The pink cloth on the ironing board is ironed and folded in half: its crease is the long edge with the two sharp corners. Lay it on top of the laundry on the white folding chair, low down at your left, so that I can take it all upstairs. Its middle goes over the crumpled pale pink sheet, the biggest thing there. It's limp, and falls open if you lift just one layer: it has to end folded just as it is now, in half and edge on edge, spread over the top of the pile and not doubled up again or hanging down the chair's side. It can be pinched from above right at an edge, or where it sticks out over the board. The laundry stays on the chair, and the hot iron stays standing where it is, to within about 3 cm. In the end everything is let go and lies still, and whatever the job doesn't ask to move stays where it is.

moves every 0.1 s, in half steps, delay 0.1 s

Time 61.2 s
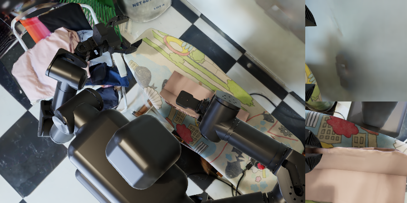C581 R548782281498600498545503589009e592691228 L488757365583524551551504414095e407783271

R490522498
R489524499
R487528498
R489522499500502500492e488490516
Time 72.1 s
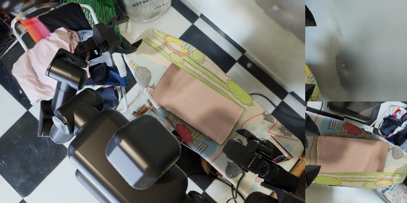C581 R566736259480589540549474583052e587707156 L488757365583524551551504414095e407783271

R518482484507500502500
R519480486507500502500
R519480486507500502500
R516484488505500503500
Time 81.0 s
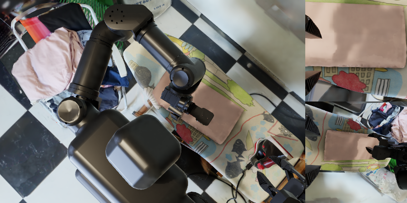C581 R584721240470576558551461577052e573725142 L531785289516599500446509416055e476709344

L501538467500502521489e559484462
L503538485501500513500e533496477
L506540495502498509500
L501544489499500508500
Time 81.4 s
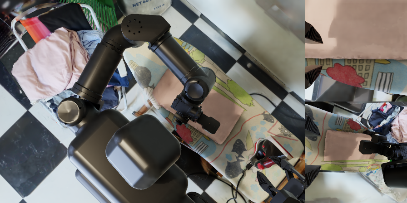C581 R584721240470576558551461577052e573725142 L532793283504600500444502417040e486709338

L498532491
L496526495
L500524500e506504495
L500522500e506500495
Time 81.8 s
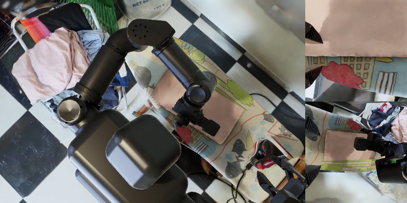C581 R584721240470576558551461577052e573725142 L532799282501600499444500417040e489713337

L501516502
L500514500
L499514498
L500510500
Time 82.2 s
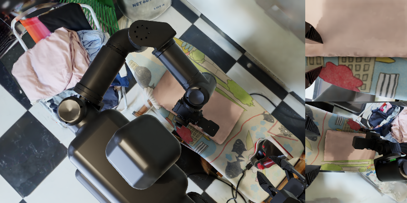C581 R584721240470576558551461577052e573725142 L532802282501600500444500417040e489713336

L500510500
L500512500
L500510500
L500506500
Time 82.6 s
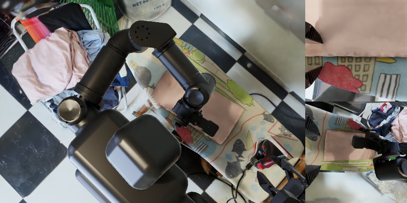C581 R584721240470576558551461577052e573725142 L532804282501600500444500417040e489715336

L498504501
L498504501
L500504500
L500504500
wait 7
L498504501501498502460
L498504501501498502460
L496504495500500503469
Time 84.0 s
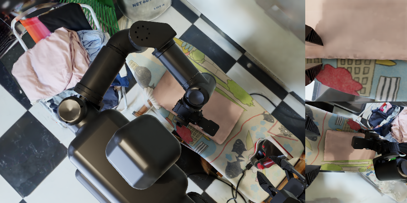C581 R584721240470576558551461577052e573725142 L533804283501600501445501417023e490715336

L496506495498500501486
L495506497500500503487
L495504497500500503487
L495504497498500501487
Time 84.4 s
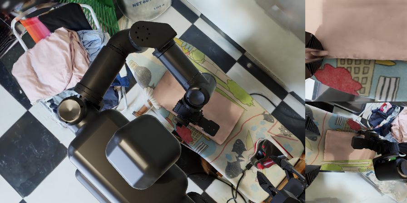C581 R584721240470576558551461577052e573725142 L533804282501600501445501417014e490714336

L496504498
L495504497
L495504497
L496504498
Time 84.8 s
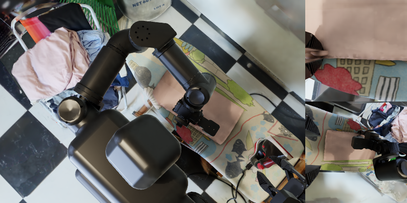C581 R584721240470576558551461577052e573725142 L533804282501600500445501416014e490714336

L496504498
L495504497
L495504497
L496504498
L496504498
L495504497
L495504497
L496504498
L496504498
L496500498
L497498500
L498494501
L497492500
L497490500
L497490500500500503489
L496492498500502503492
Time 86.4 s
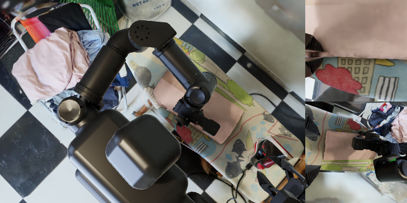C581 R584721240470576558551461577052e573725142 L532802283501600500445500416009e490713336

L500496500500502500492
L501498502500500500492
hold
hold
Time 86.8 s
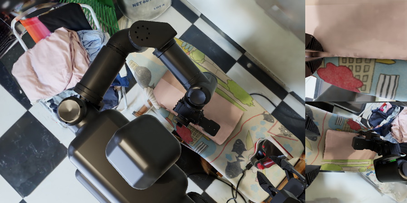C581 R584721240470576558551461577052e573725142 L532802282500600500445500417009e490712336

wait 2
L501474504
L502448506
L509426511
L513418515
L519410528
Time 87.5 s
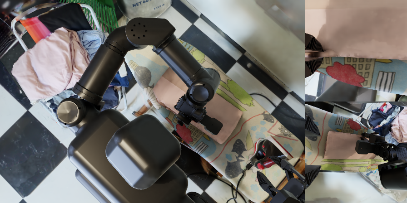C581 R584721240470576558551461577052e573725142 L532791283499600500444499417009e489705336

L523406538
L522404550e476434497
L519404555e475440495
L500404558
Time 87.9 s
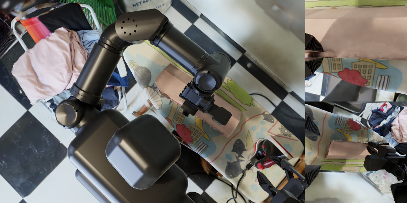C581 R584721240470576558551461577052e573725142 L535773291498600499444498417009e485692335

L479406552
L453416559500496497492
L437430568500492500492
L446458557498492501492
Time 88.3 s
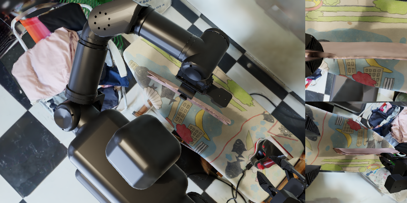C581 R584721240470576558551461577052e573725142 L529755302499600497446497416009e473677335

L465476536
L474490522500498500492
L480492517
L485494516500496500492e475484495
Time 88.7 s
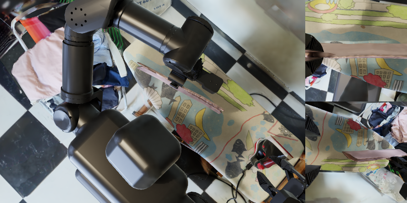C581 R584721240470576558551461577052e573725142 L522750309499600497449496414009e461672336

L488494513e478480493
L491494514
L492496509
L491496508498500501492
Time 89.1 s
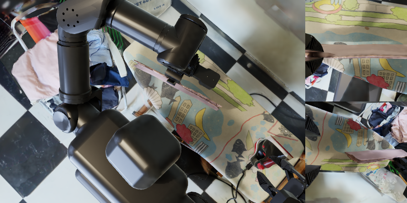C581 R584721240470576558551461577052e573725142 L519749312498600497450496413009e457670335

L492496507e481476484
L492498507e476468478
L492496509
L498500504
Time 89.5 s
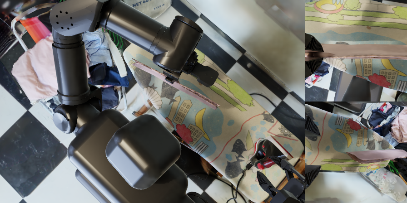C581 R584721240470576558551461577052e573725142 L518748313498600496450495414009e454667334

hold
hold
hold
hold
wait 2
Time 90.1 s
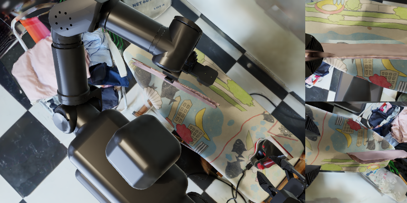C581 R584721240470576558551461577052e573725142 L518748313498600496450495413009e453666333

hold
hold
hold
L477500520497494500492
L455500539496488498492
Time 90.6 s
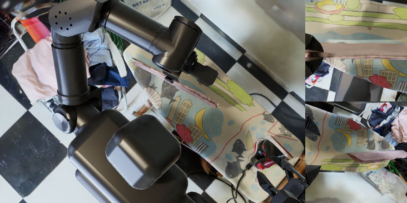C581 R584721240470576558551461577052e573725142 L517748314498600495450495413009e452667334

L443500550496486498492e422510514
L462498530497492500492e448494498
L462498530499492498492
L451498538497490500492
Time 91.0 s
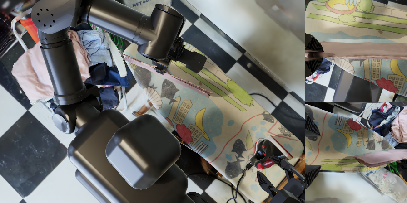C581 R584721240470576558551461577052e573725142 L508748321499600493457493410009e440669336

L439500545494488500492
L463500527496494498492e445500492
L461500526499492498492e444494485
L446496539500490500492
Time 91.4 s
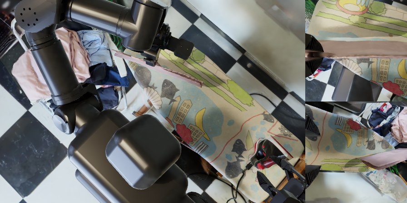C581 R584721240470576558551461577052e573725142 L499748328501599490462491408009e429673338

L437498544496486498492
L460500524496492498492
L460502524499492498492e452502481
L448500535499490498492e441504475
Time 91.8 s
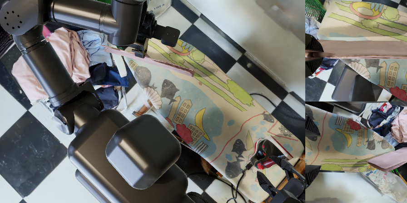C581 R584721240470576558551461577052e573725142 L490748335502599488469489406009e417677337

L437498544499486498492
L460500524499492498492
L460500521497492500492
L448500532498490501492e451508471
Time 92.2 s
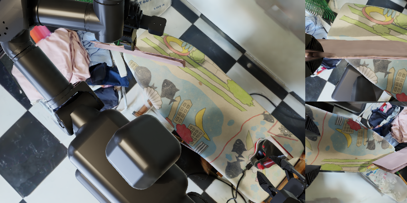C581 R584721240470576558551461577052e573725142 L480748342504599487475488404009e406680333

L439502537499488498492e443508462
L458498525502492499492
L459500523500492497492
L445502529499490498492
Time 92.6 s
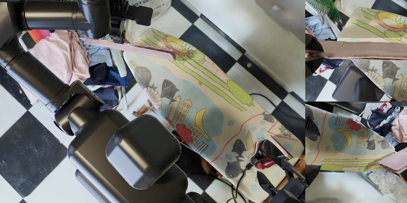C581 R584721240470576558551461577052e573725142 L470748348504599487481488403009e397681328

L437504534499486498492e458498454
L460500521500490500492e476482463
L456500522502490499492
L444504524502490499492
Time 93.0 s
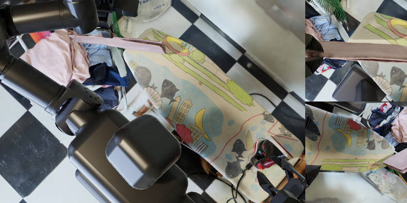C581 R584721240470576558551461577052e573725142 L460749354505599487488488402009e391682321

L433504529500486500492
L456502520499492498492
L455506518500492497492
L443508520502490499492
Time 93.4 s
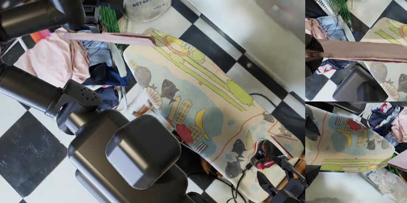C581 R584721240470576558551461577052e573725142 L449750358507599487494488401009e386681314

L432508525500486500492e485480452
L456506517500490500492e494482468
L452506515500490500492
L441510517500490497492
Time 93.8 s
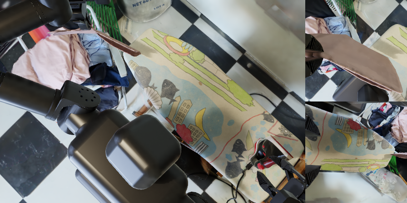C581 R584721240470576558551461577052e573725142 L439751362508599488500488401009e383679306

L429512522502486499492
L455508512500492500492
L455508512500492500492
L442512516499490498492
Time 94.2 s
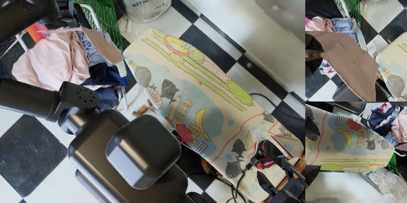C581 R584721240470576558551461577052e573725142 L428753365509599489506488401009e381678301

L428514518499486498492e497490476
L454510511500492500492e503488485
L452512512501492502492
L441516514500490500492
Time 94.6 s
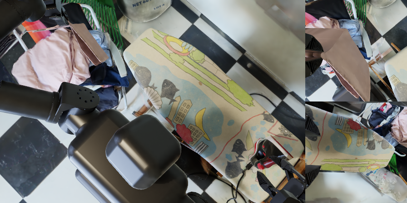C581 R584721240470576558551461577052e573725142 L417756368510599489512488402009e380677298

L427518516500486500492
L454512511502492499492
L455514510502492499492
L444518514500490500492e500498500
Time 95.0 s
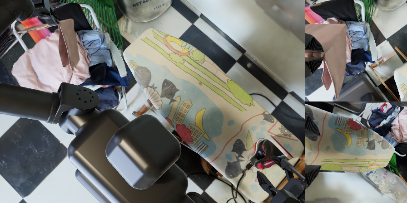C581 R584721240470576558551461577052e573725142 L406759370511599490518488402009e379678296

L429522516500488500492e503498503
L453514509500492500492
L454518508500492500492
L445526513501492502492
